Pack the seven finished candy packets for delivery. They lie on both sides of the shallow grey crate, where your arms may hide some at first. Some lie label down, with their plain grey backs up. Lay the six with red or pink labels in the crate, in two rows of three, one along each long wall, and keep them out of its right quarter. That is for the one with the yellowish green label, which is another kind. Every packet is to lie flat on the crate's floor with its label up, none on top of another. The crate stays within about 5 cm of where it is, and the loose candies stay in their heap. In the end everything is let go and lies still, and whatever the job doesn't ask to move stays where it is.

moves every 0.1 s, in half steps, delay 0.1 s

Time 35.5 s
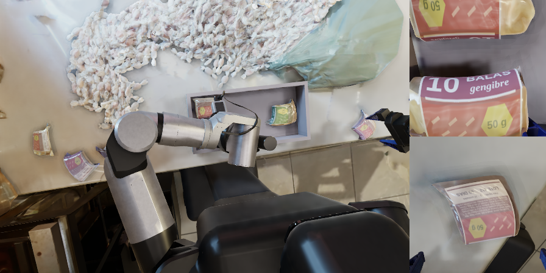C598 R673713231500600500562500421102e669617175 L524720226484599498598516511070e473629234

R502522498 L498520498
R500510502 L502508500
R500504500
hold
hold
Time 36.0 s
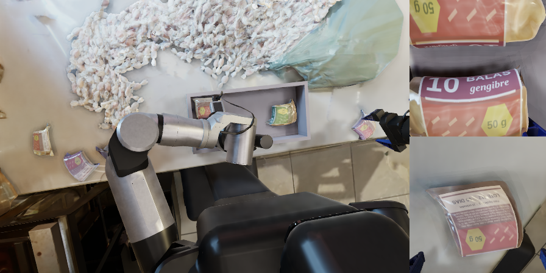C598 R673716231500600500562500421102e669619176 L523722226484599498598516511070e473631233

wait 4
R506504503500488500500 L500500500500500500514
R511508504500476500500 L500500500500500500510
R511522504500476500500 L500500500500500500507
R509534506500482500500
R504540503500490500500 L502482500
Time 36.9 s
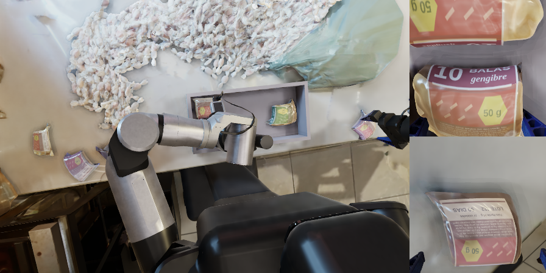C598 R675721232500600500574500433102e668621178 L524722226484599498598516511080e473630233

R500540500 L506464499
R498528498 L509426504
R500516500 L509398504502498498500
R500508502500500500460 L484412501505494497500
R500502500500500500460 L452438493503490496500
